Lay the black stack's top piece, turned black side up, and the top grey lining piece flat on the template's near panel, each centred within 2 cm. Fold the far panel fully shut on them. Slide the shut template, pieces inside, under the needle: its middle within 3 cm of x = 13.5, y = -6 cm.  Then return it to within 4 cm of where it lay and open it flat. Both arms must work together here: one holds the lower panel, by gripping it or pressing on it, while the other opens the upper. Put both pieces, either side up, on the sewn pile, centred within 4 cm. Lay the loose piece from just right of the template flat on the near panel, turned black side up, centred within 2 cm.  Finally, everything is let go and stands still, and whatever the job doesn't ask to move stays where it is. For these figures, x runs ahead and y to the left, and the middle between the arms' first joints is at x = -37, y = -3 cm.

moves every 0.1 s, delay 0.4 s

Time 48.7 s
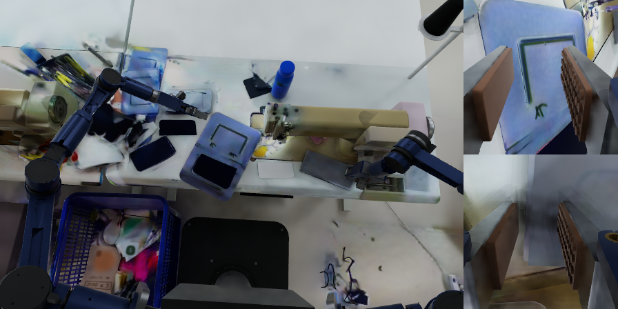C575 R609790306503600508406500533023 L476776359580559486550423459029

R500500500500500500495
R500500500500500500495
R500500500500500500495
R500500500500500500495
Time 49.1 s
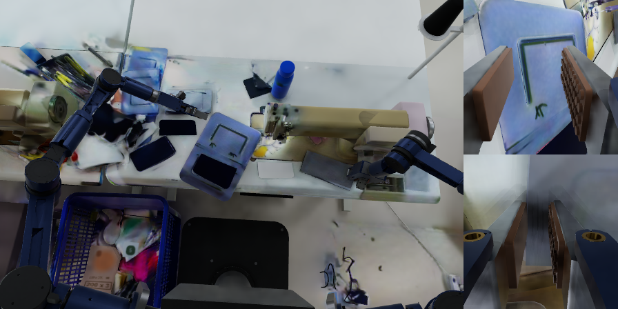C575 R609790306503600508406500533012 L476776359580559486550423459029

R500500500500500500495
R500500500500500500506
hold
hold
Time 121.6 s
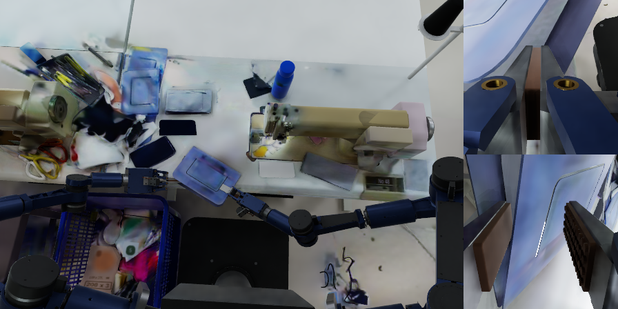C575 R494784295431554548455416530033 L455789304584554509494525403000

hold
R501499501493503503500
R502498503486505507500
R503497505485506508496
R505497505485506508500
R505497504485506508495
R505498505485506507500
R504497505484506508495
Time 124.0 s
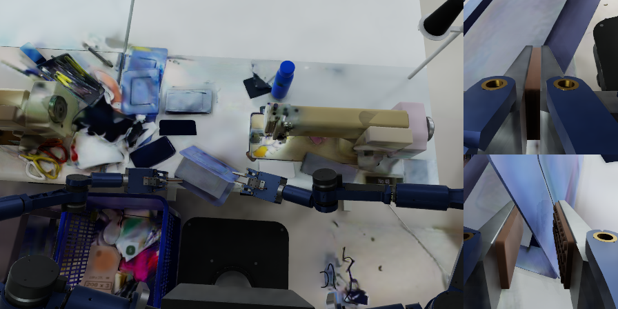C575 R502773304426559533528481594019 L455789304584554509494525403000

R507497510490509504495
R506497508492507504500
R507498509492508504500
R509500511489511505500
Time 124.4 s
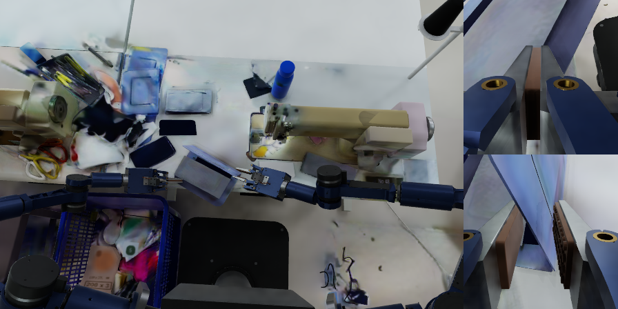C575 R505772307427559535539494592018 L455789304584554509494525403000

R506500508493507504500
R506502508493508504500
R507503510490511505500
R505502507493507503500
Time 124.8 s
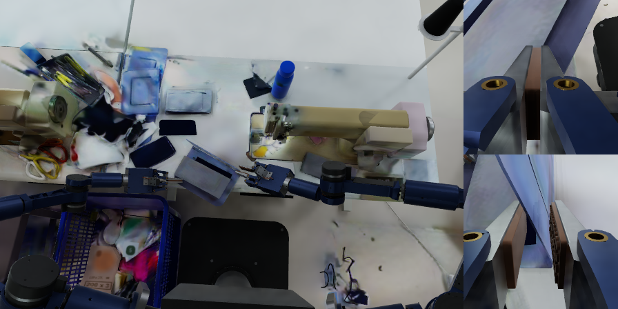C575 R507771310428559536550510586014 L455789304584554509494525403000

R505503508493507504500
R506505510491510505500
R505504508493507503500
R504504508493507504500
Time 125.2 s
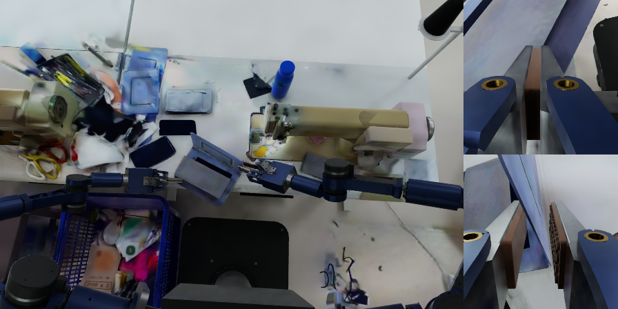C575 R509771313428559538560524577014 L455789304584554509494525403000

R506506510491510506500
R505506507493507504500
R504507507493507504504
R505508509490510506500
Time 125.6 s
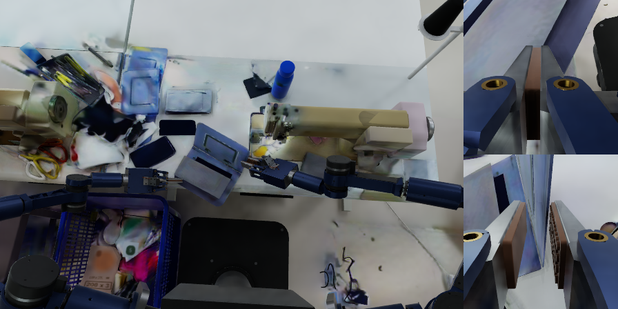C575 R512773317430559539567536565014 L455789304584554509494525403000

R504506506493507504500
R504507506493507504500
R504509508490510506500
R503507506493507504500
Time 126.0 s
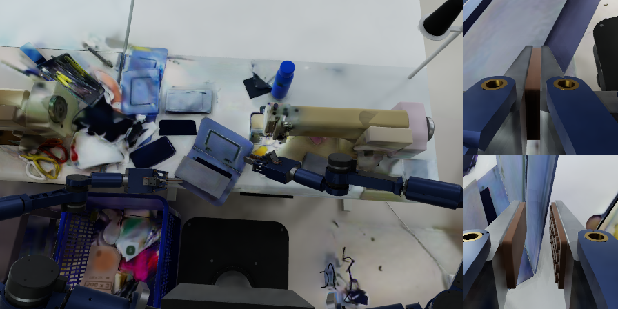C575 R514775322430559541571548551015 L455789304584554509494525403000

R503507505492507505505
R504510506489511507505
R503507504494507504500
R501506503494506504500
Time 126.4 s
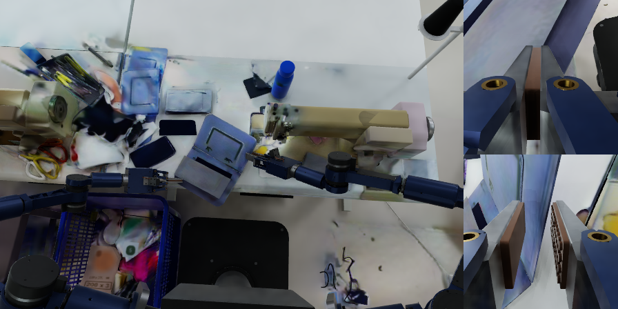C575 R516778324431559543573559535016 L455789304584554509494525403000

R503509505489510507500
R506510504488512508500
R508508502488511508500
R510505498490508506500 L497496500500500500514
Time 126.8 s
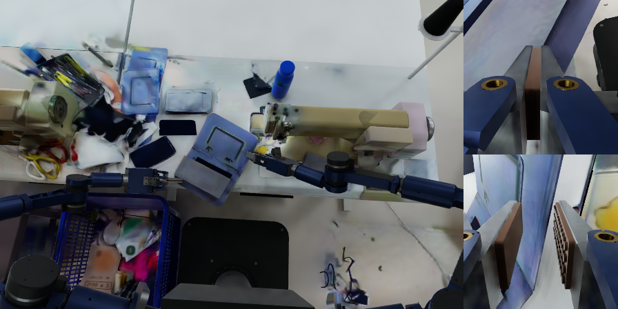C575 R517781326432558544571568519020 L455789304584554509494525403000

R512503495492507504500 L495491499500500500509
R509501497496504502500 L496493500500500500507
R508500496 L497494500500500500507
R509500494 L496493500500500500507
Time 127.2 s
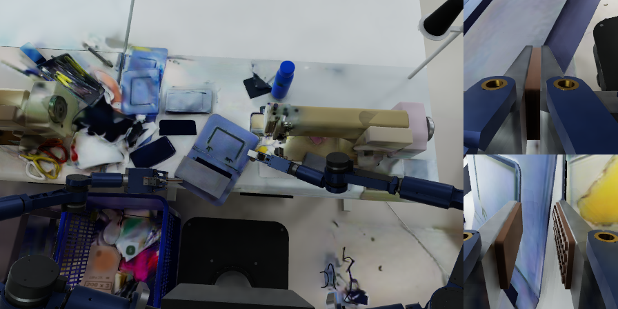C575 R519785328432558544564577496020 L455789304584554509494525403001

R509500494 L496492500500500500506
R509496495500500500506 L495491500500500500510
R509492495500500500506 L494490500500500500509
R507494497500500500505 L496493500500500500506
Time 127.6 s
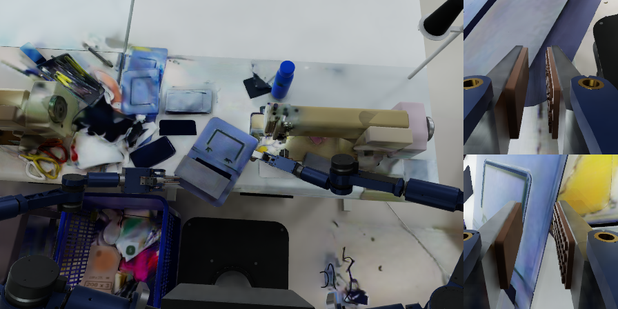C575 R523785326433559545561578488020 L453787304583555510494526403012

R503492499500500500505 L496493500500500500509
R501488500500500500505 L496492500500500500509
R500490501 L496494500500500500506
R500494501500500500505 L498497500
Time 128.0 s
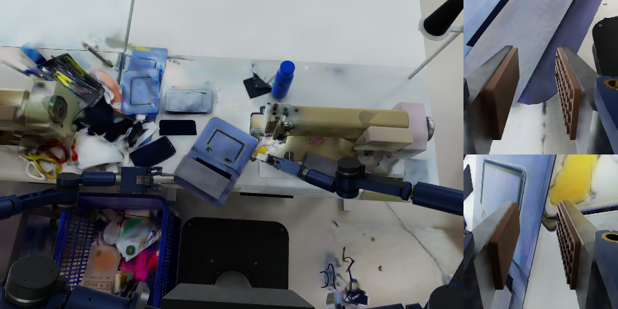C575 R527784324433559544561578488024 L451783304583555510494526403023

R500497500
R501498500
R501498500
R500497500
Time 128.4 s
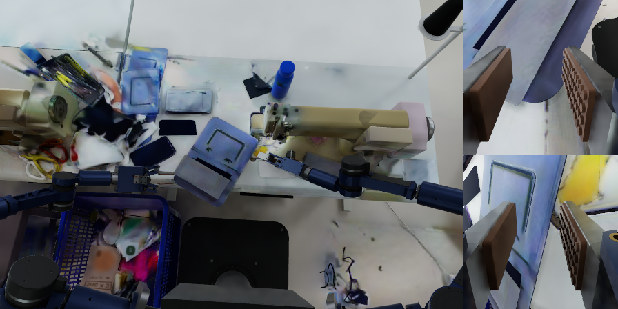C575 R527780324433559544561578488027 L449781304583555510494526403031

R500497500
R500497500
R500498501
R500498500
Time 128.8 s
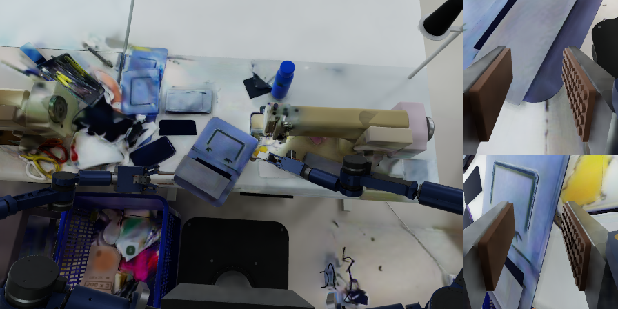C575 R527779324433559544561578488030 L449780304583555510494525403031

R500498500
R501497500
R501497500
hold
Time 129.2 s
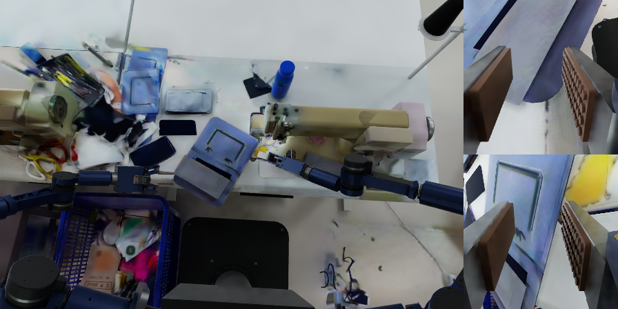C575 R527778324432559544561578489030 L449780304583555510494525403031

hold
hold
hold
L502499499501501500500
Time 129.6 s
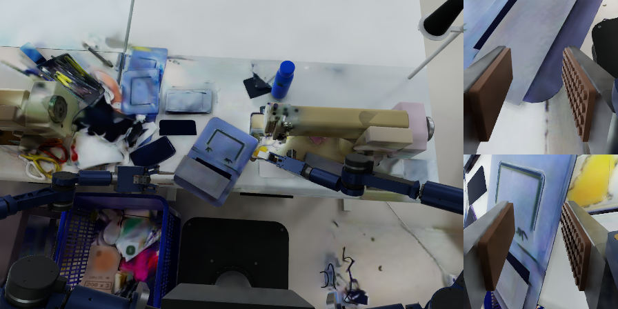C575 R527777323433559544561578489030 L449780304583555510494525403031

L509495497502504499500
L517490494504508498500
L524486490506512497500
L529483485508516497500
L532482480510520497500
L532482476511523497500
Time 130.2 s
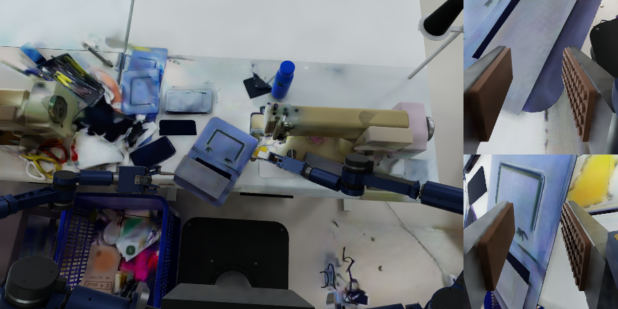C575 R527777324433559544561578488030 L452779302584554507490528404031

L529484472512525498500
L525488470514527499500
L519493470515529501500
L512499472515530503500
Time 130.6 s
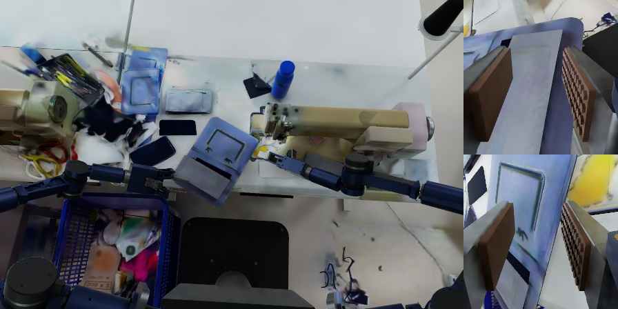C575 R527777324433559544561578488030 L464772295586550491468540414031

L504506478517530506500
L497511486518529508500
L492514496519527510500
L488516507519525511500
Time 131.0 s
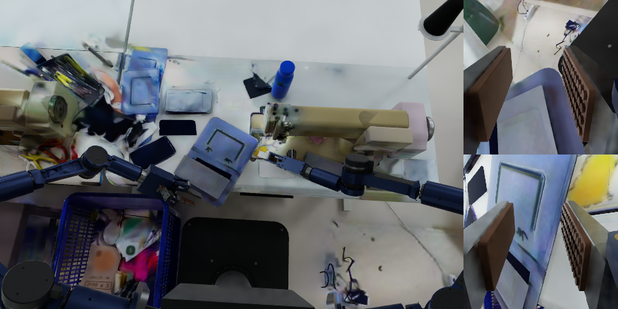C575 R527777324433559544561578488030 L473768282577555467438554444031

L485515519520524513500
L484512529521521514500
L485508538521518513500
L486504543520515513500
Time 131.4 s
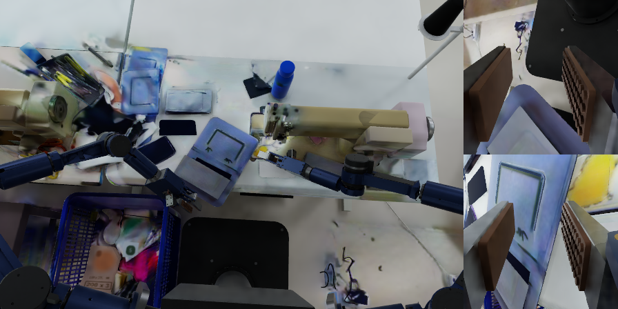C575 R527777324433559544561578488030 L470773277551574457416553490031

L488498545519513512500
L491494544518511511500
L493491540516508510500
L495490534513506507500
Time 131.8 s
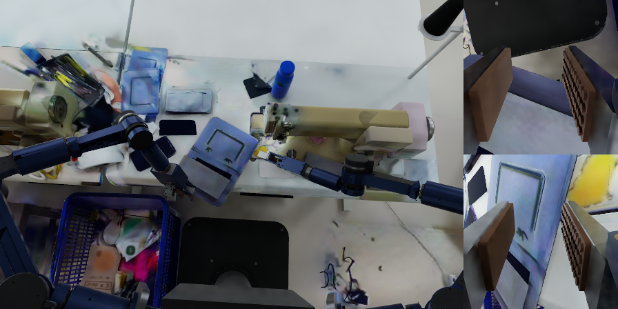C575 R527777324433559544561578488030 L463779290522593471409531529031

L498492525509504505500
L499495514505502503500
L500498505
hold
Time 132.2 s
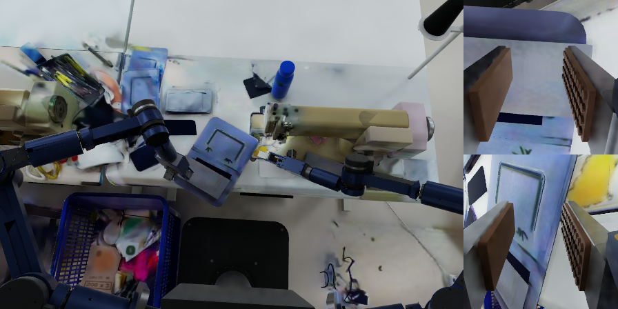C575 R527777324433559544561578488030 L458776308504600493412507547031

hold
hold
hold
L499504503
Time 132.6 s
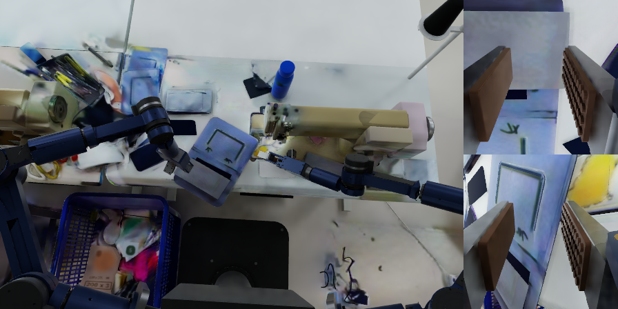C575 R527777324433559544561578488030 L458774313501600500413501549031

L497508505
L496510505
L496511505
L496511505
L496510505
L497506503
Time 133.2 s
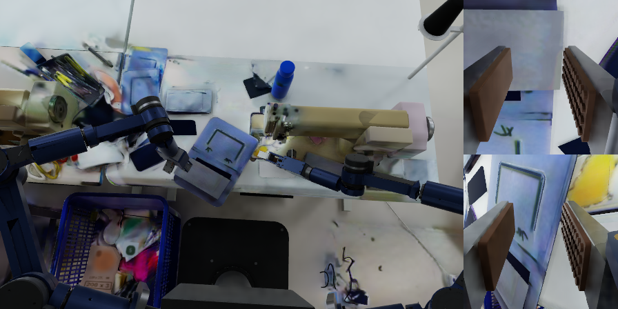C575 R527777324433559544561578488030 L456776315500600500413500549031

L498506502
L498508503
L498507502
L499507501
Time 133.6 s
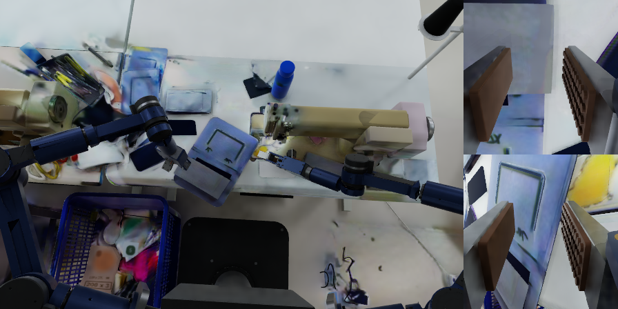C575 R527777324433559544561578488030 L455780317500600500413500549031

L499507501
L499506501
L499506501
L500505500
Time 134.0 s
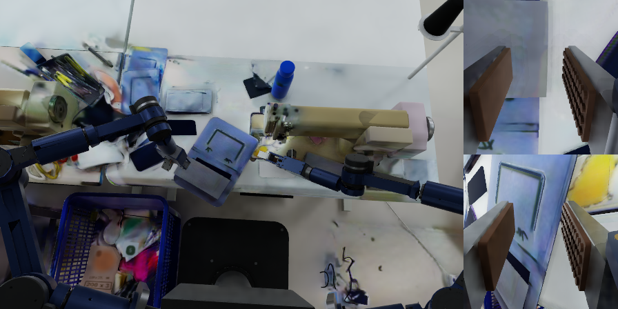C575 R527777324433559544561578488030 L454783318500600500413500549031

L500505499
L500504500
L500504500
L500504500
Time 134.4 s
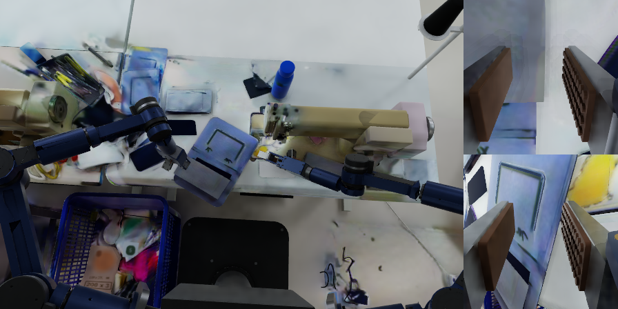C575 R527777324433559544561578488030 L454785318500600500413500549031

L500504499
L500503500
hold
L500501500
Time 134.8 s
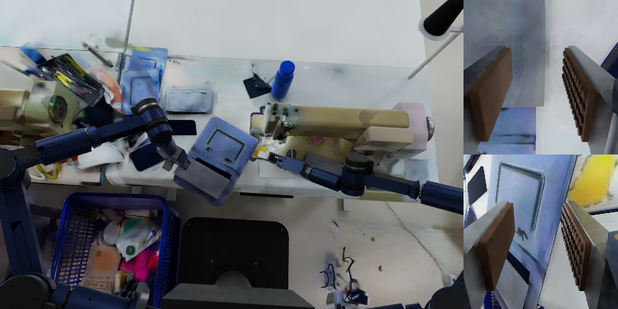C575 R527777324433559544561578488030 L454787318500600500413500549031

L500502499
L500503499
L500503500
L500503500
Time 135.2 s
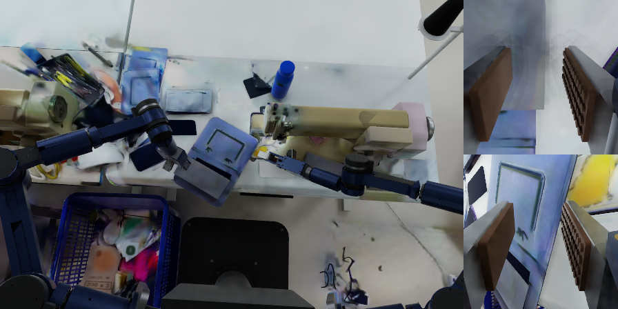C575 R527777324433559544561578488030 L454788318500600500413500549031

L500502500
L500502500
L500503500
L500503500
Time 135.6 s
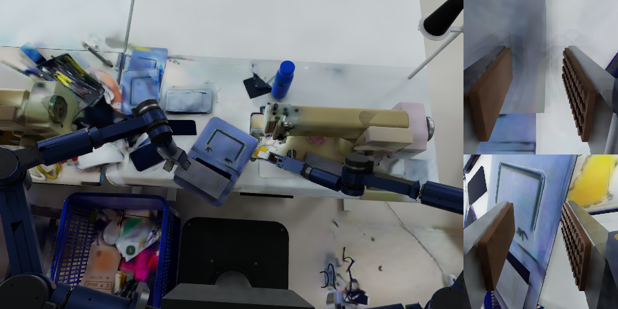C575 R527777324433559544561578488030 L454789318500600500413500549031

L500502500
hold
hold
hold
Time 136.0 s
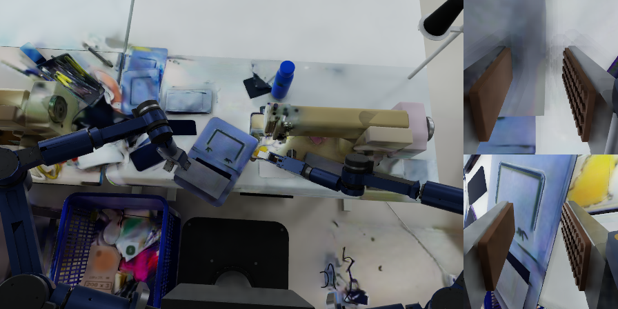C575 R527777324433559544561578488030 L454790318500600500413500549031

hold
L500500500500500500495
L500500500500500500495
L500500500500500500492
L500500500500500500492
L500501499500500500492
L500500500500500500492
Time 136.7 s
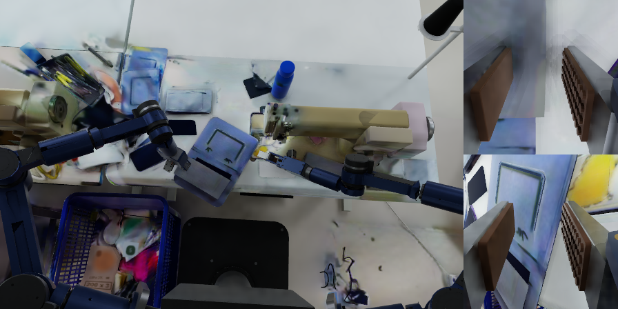C575 R527777324433559544561578488030 L454790318500600500413500549028

L500500500500500500492
L500500500500500500493
L500500500500500500495
L500500500500500500495
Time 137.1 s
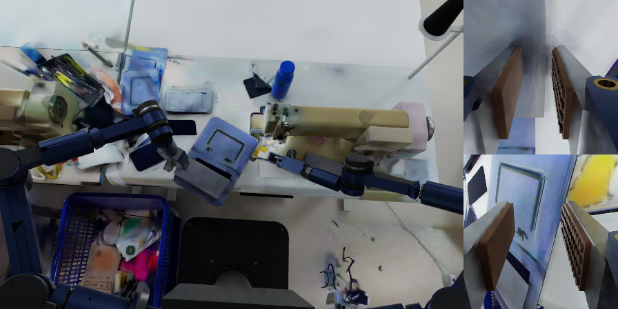C575 R527777324433559544561578488030 L454791318500600500413500549017

L500500500500500500495
L500500500500500500495
L500500500500500500506
hold
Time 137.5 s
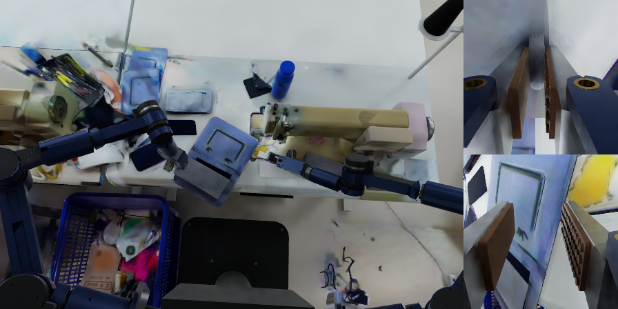C575 R527777324433559544561578488030 L454791318500600500413500549008

hold
hold
L500495500
L500489500
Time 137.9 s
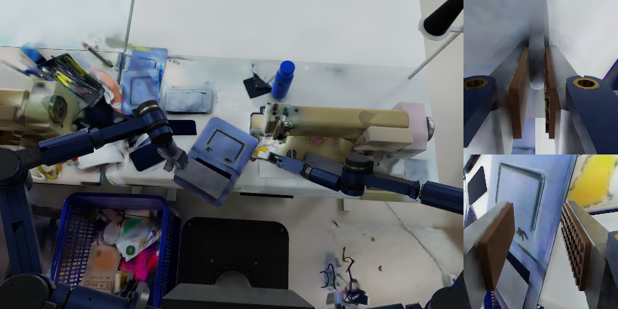C575 R527777324433559544561578488030 L454791318500600500413500549008

L500486501
L500486501
L500487501
L500487500
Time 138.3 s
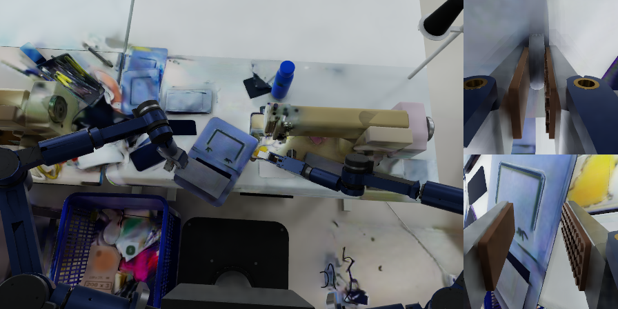C575 R527777324433559544561578488030 L454790319500600500413500549008

L501486500
L501485501501499499500
L501490501
L501491500501499499500
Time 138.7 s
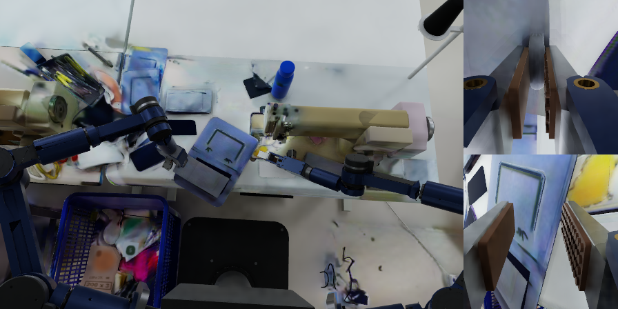C575 R527777324433559544561578488030 L454784319500600500413500549008

L502488500501499498500
L503486500
L501491500
L502491500501499499500
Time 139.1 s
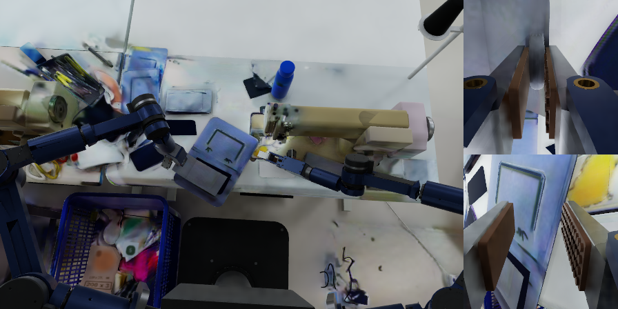C575 R527777324433559544561578488030 L455779319501600501413501549008

L502488500502499498500
L502485500502499498500
L501490501
L502491501501499499500
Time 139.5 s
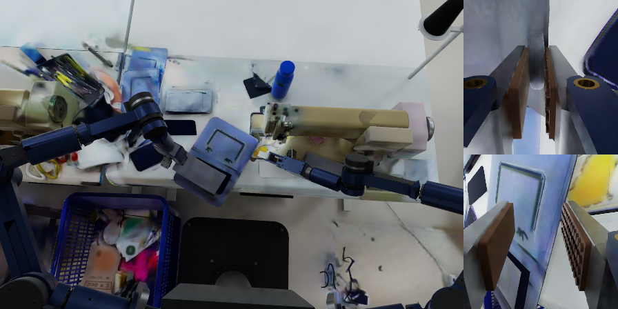C575 R527777324433559544561578488030 L455775319503600502412502548008

L502488500501499498500
L503486500501499498500
L502491500
L502491500501499498500
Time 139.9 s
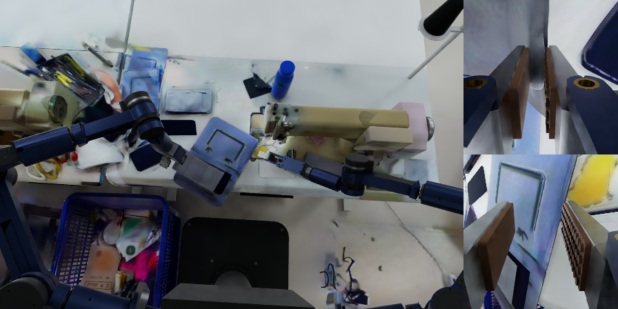C575 R527777324433559544561578488030 L456770318505600504412502547008

L502488499501498498500
L502486500501498498500
L502491500
L502491500501499498500
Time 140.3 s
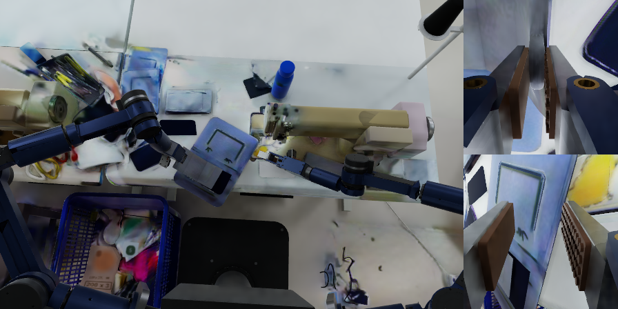C575 R527777324433559544561578488030 L457765318507600505411504546008

L504488500502499498500
L504486500502498498500
L503490500
L502490500501499498500
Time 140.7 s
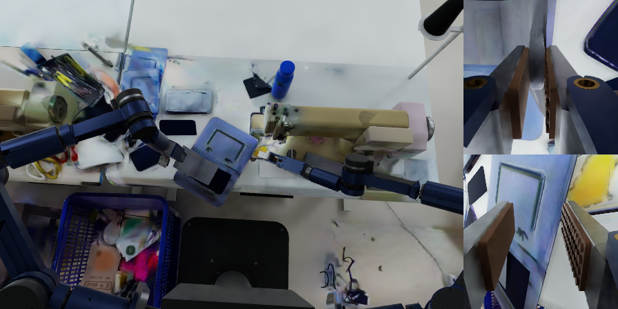C575 R527777324433559544561578488030 L458761318509599506410506544008

L504488500502499497500
L504486500502498497500
L503489500
L503489500501499498500
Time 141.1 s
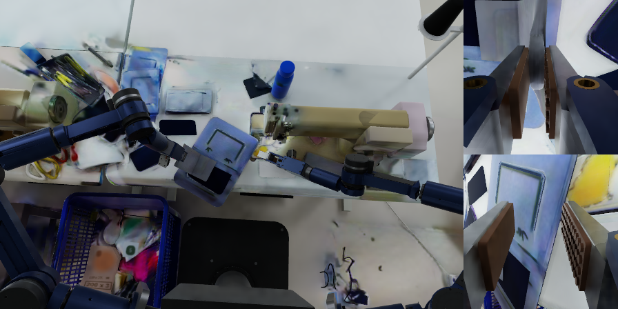C575 R527777324433559544561578488030 L459756318512599509410507542008

L505488499502498497500
L505487499502498497500
L503489500502499497500
L503489500502498497500
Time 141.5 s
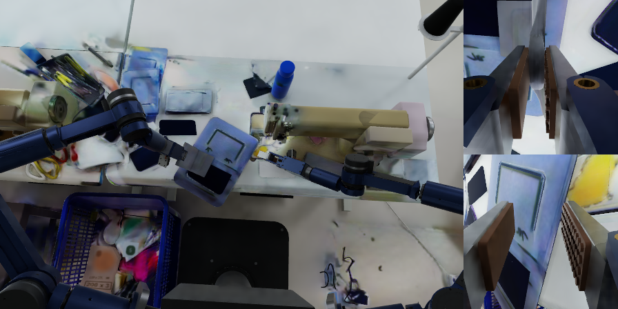C575 R527777324433559544561578488030 L461751318515598511409510541008

L504488499502498497500
L505486499502498497500
L504489500
L504490500501499498500
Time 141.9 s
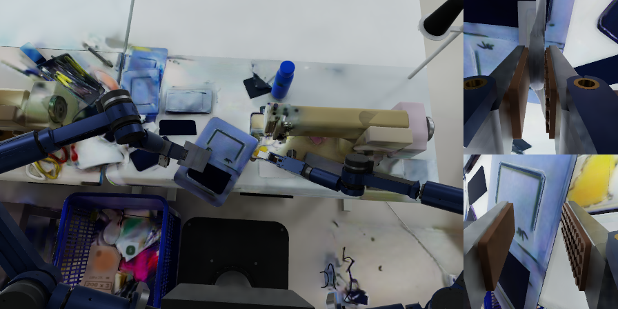C575 R527777324433559544561578488030 L462746317519597514409512539008

L505488499502498497500
L503490500502498498500
L501495500
hold
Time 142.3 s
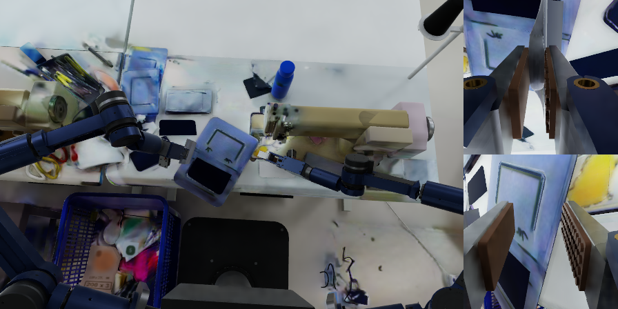C575 R527777324433559544561578488030 L464742317522596517408515537008

hold
hold
hold
L501500502499500499500
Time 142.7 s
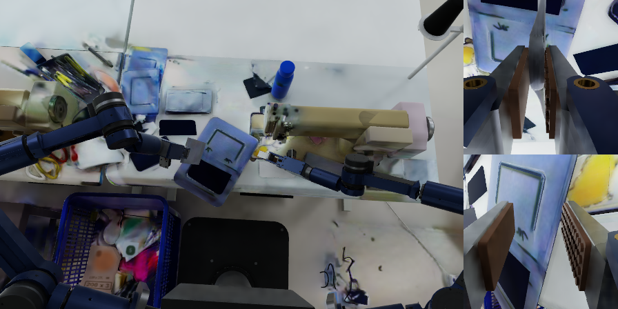C575 R527777324433559544561578488030 L465738317524595519408516535008

L504500505498499499500
L507500510496498498500
L510500515494498497500
L513500520493497496500
